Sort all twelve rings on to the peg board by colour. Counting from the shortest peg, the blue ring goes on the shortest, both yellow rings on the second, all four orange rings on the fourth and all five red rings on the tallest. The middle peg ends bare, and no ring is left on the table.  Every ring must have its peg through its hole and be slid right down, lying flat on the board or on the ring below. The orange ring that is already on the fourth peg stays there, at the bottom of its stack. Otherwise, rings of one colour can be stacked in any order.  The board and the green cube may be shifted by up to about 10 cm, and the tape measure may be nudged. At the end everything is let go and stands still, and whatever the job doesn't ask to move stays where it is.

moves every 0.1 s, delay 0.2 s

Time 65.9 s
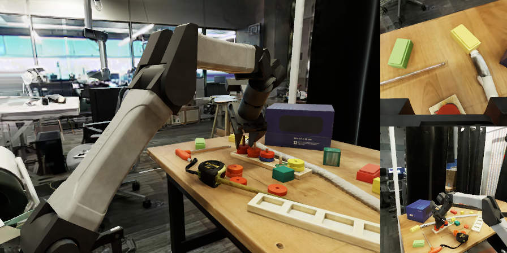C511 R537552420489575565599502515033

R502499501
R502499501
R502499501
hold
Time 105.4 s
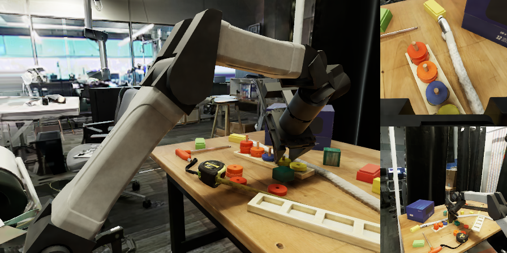C511 R556554396494569572599497512033

R500499501500500499518
R500499500500500499514
hold
hold
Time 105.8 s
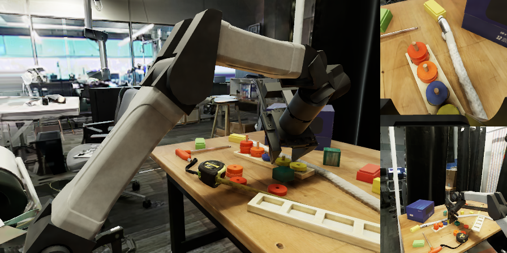C511 R556554396493569572599497512050

hold
hold
hold
R499495499500500499500
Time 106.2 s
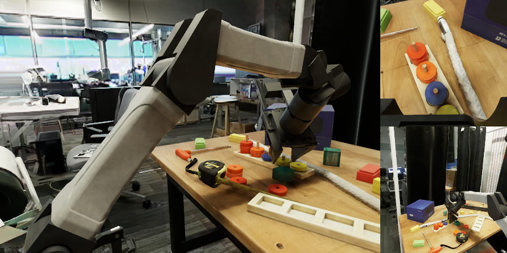C511 R557554396494569572599497512048

R499489499501500498500
R499481499502500497500
R498472499503500495500
R498466499503500494500
R497462499504500493500
R502458496504501492500
R506456494503501491500
R510469488500501495500
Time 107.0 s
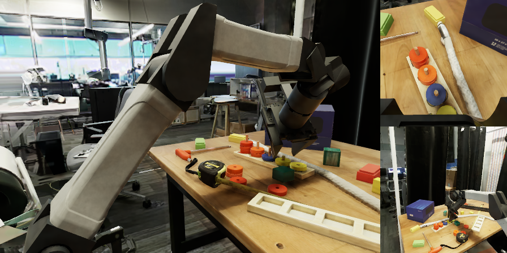C511 R557548396497568574599492511048

R514479482498502497500
R518491480497502498500
R517507481495502500500
R513516485495501501500
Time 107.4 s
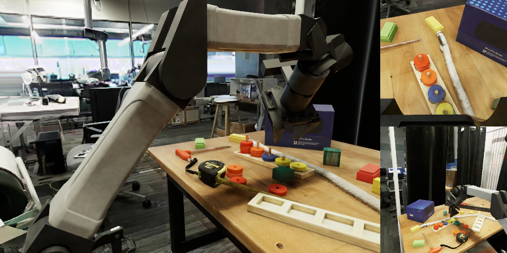C511 R558539392499567574599490510048

R509516490495500501500
R507511493496499501500
R506509494
R507509494498500500500
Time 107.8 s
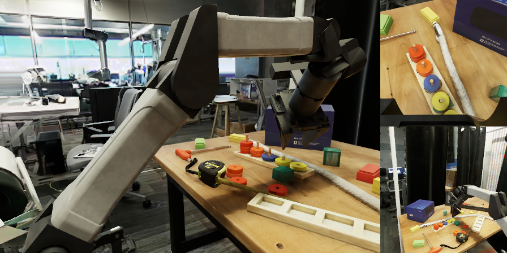C511 R560543389497571571599495509048

R505511493
R505513493497500501500
R504513494497500501500
R503512494497500501500
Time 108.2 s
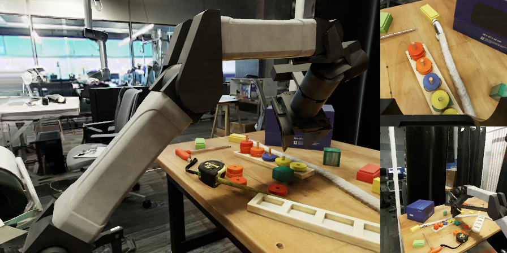C511 R561544389497571571599495509048

R503509495
R503507495
R503507495
R503507495
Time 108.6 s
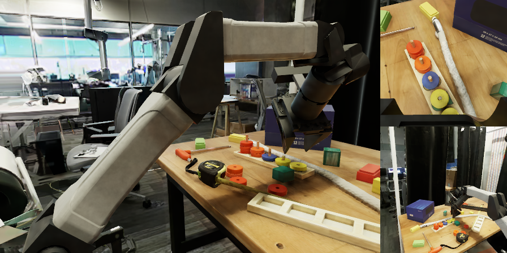C511 R561545389497571570599496509048

R503506495
R503503497
R502499499
R501498500
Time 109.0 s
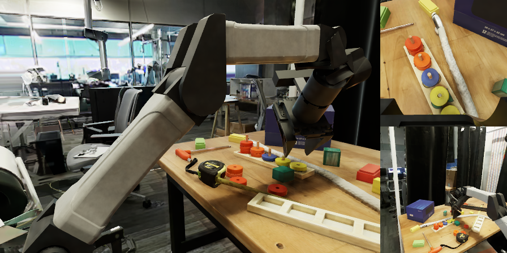C511 R561548387496573569599497509048

R500497501
hold
hold
hold
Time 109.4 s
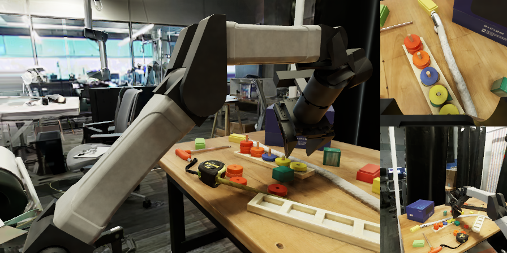C511 R562547387496573568599496510048

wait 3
R501505500500500501500
R502509500499500502500
R502513500499500503500
R502513499499500503500
R500514499499500504500
R500512499499500503500
R501512499
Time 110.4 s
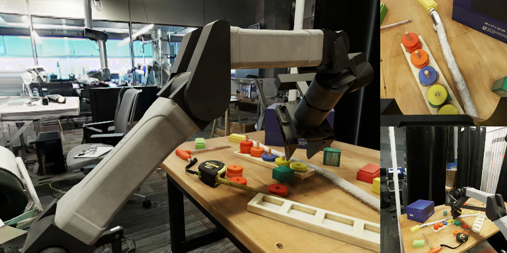C511 R562550387495573568600499510048

R501513499499500503500
R500514499499500503500
R500513499499500503500
R500510499
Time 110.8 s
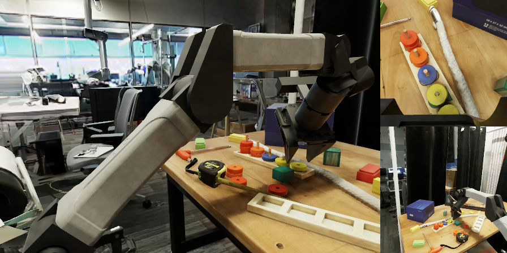C511 R562552388494574567600500510048

R500508499
R500507499
R500506499
R500505499
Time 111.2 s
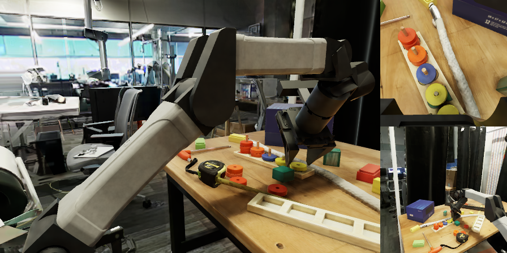C511 R562553388493574567600501510048

R500504499
R500503499
hold
hold
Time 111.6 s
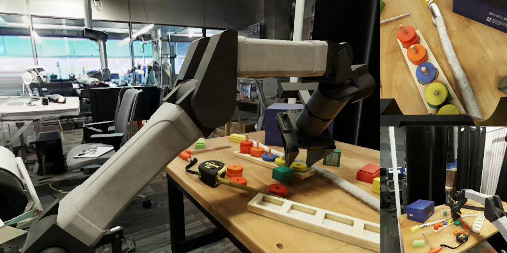C511 R562554387492574567600502510048

hold
R499500500500500500470
R499500500500500500470
R499500500500500500483
R499500500500500500487
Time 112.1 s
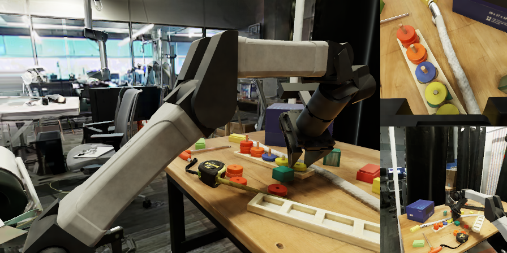C511 R562554387492574567600502510033

R499495500501500499487
R499490500501500498487
R498482500502500497490
R498475499502500495490
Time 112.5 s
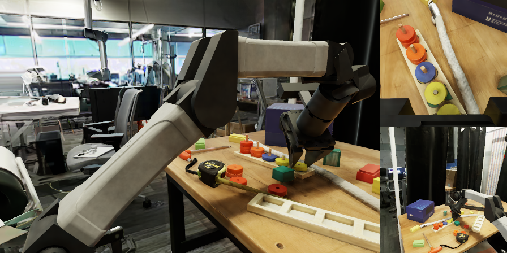C511 R562554387492574567600502510033

R498467499503500494490
R497459499504500492490
R497455499504500491490
R496455499504500491490
R496461499504500492490
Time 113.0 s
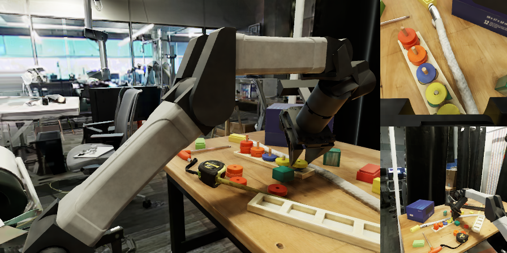C511 R562550387495573568600498510033

R496467498503500494490
R496473498503500495490
R496475498502500496490
R492476503502498493490
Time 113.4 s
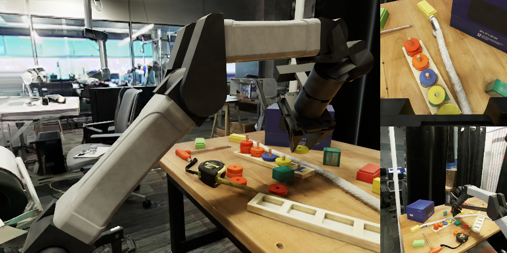C511 R563544387498572569599493509033

R490476509503495490490
R485483513502493489490
R482490515500492490490
R479497517499492492490
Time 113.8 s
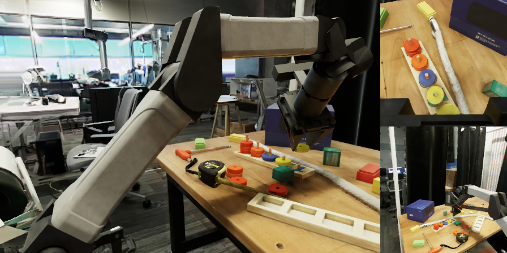C511 R563543388502570571599487511033

R481499516499492493490
R486495510499494494490
R490492506499496494490
R492490505500497494490
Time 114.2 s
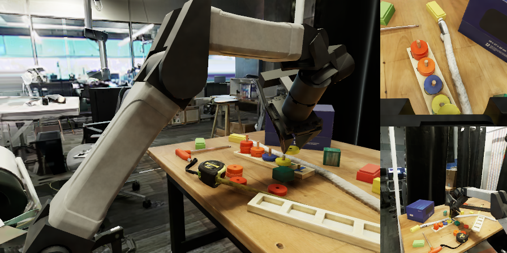C511 R559547392498571570597484518033

R491490506500497495490
R489491506500497496490
R490491507500497496490
R490492506499498496490
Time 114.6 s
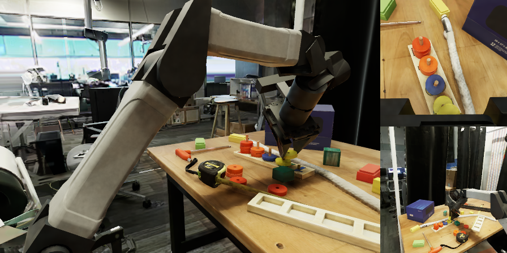C511 R558549393499572570596482520033

R490492505499498497490
R491491504499498498490
R491491503
R492491503
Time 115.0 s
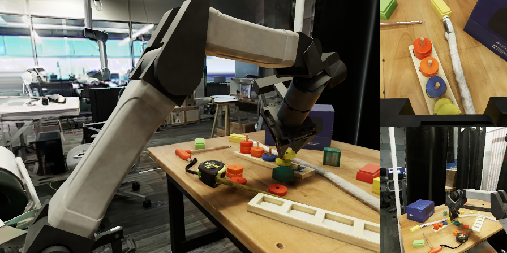C511 R558549393499571570596481521033

R492491503
R492491503
R492491503
R495491502
R497493500
R500496499
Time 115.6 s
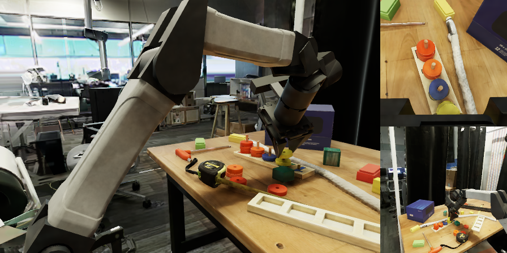C511 R556548395499572569595480523033

hold
R500502499
R500502499
R500502499
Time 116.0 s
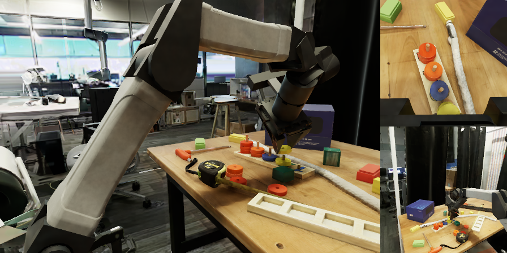C511 R556547395499572569595479523033

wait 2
R501501500
R501501501
R501503501
R500505501
R500507501500500501490
R501507501
R502506502500500501490
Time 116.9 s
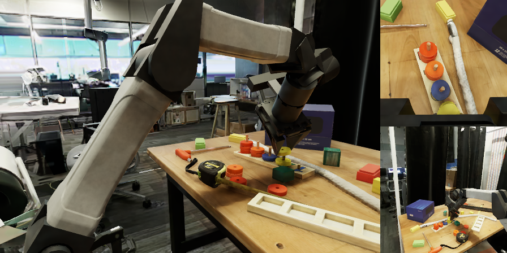C511 R555548394498572569595480523033

R502508502
R503507502
R502507502
R502507502
R502507502
R502507502
R502507502
R502507501
R502507501
R501507501
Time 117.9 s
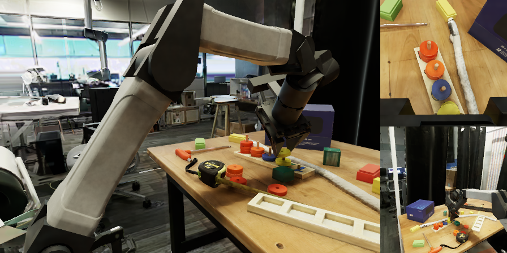C511 R555548394499572569595480523033

R501507501
R501506501
R501503500
hold
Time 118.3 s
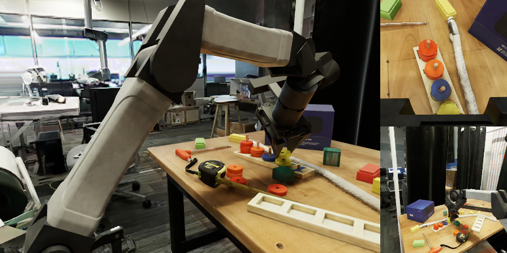C511 R556550394498572569595481523033

hold
R501500501
R501499502501500500490
R502499502
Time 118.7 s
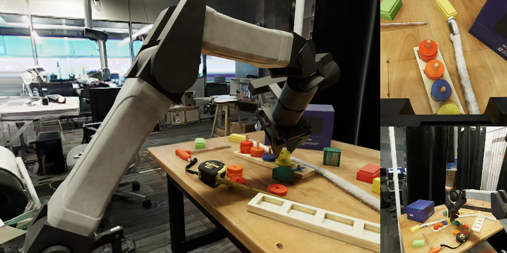C511 R555550395498572569595481523033

R503499501
R504499501
R505499501500501498490
R504500500
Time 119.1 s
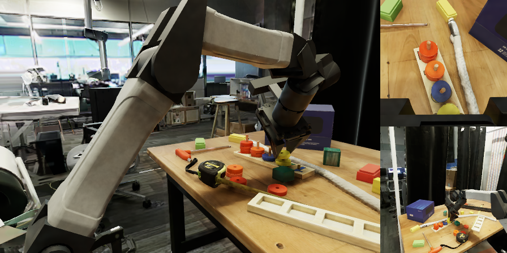C511 R556550395497571570595481523033

R503501500
R501502498499501500490
R500502498
R500501498
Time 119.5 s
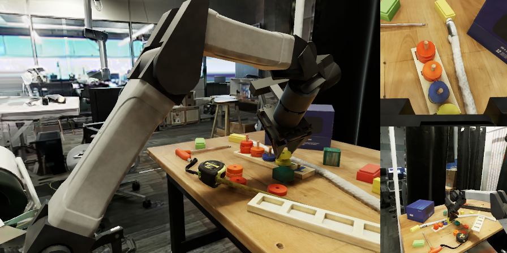C511 R557550396498571570595480523033

R500499498
R500499498
R500499498
R500499498
R500499498
R499499498
R499498498
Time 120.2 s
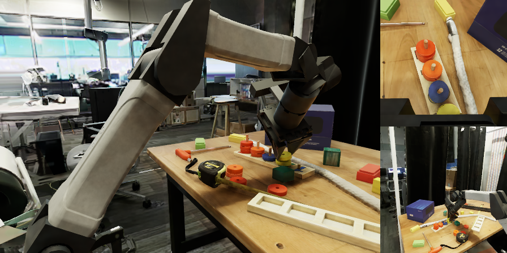C511 R557551396498571570595480523033

R499498498
R499498498
R499498498
R499498498
R499498499
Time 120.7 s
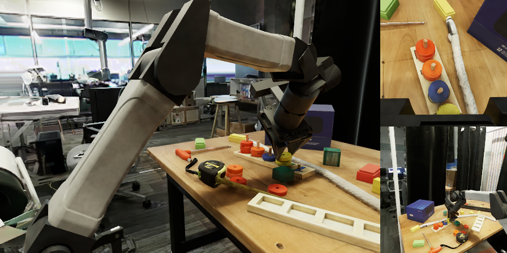C511 R557551396498571570595480523033

R500500499499500500490
R500502499
R501503499499503503490
R501504499499506505490
R501505500499511508490
R501506500499514511490
R501506500499516512490
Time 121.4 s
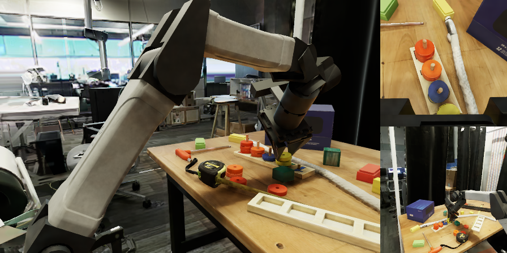C511 R557551396499571570597483519033

R502506500499516512490
R501504501500512509490
R501502502501507506490
R501502502501504504490
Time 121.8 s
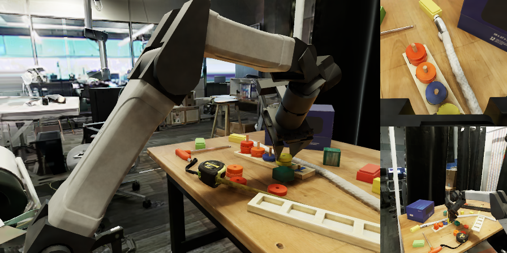C511 R557552395502572569600492505033

R501501502501502502490
R501501503
R501501503
R501501503
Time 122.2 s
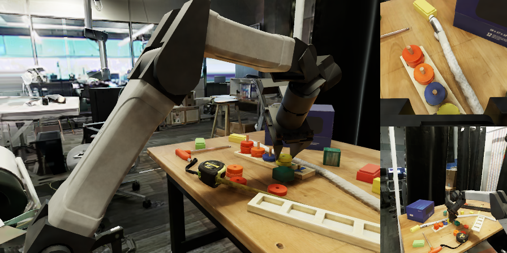C511 R557552395503572569600494502033

R501501503
R501501502
R501501502
R501501502
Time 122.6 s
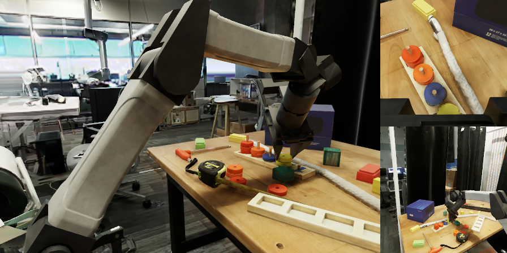C511 R557552395503572569600495501033

R501501502
R501501502
R501501502
R501501502
R501501502
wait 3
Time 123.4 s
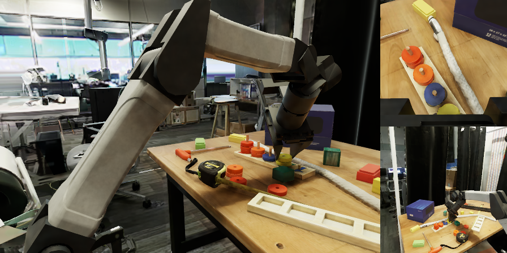C511 R557552395503572570600495501033

hold
hold
hold
hold
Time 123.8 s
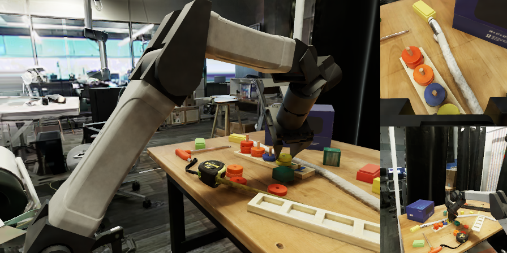C511 R557552396503571570600495501033

R500501499499500500518
R500500499499500500518
R500500499499500500515
hold
R500495499
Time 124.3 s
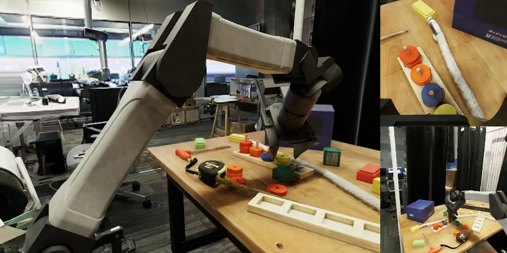C511 R557553396502572570600496501050

R500493499
R500493500
R500488500501500498500
R500484500502500497500
R500478500503500495500
